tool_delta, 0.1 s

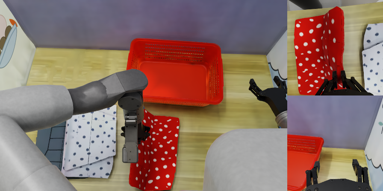R 379 762 434, -14 27 95, 99 2 14, 72. L -23 872 274, 3 98 -21, -100 4 3, 10. Camera 980, 0 89 45, 100 0 0

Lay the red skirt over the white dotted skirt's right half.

L497532493499500499490
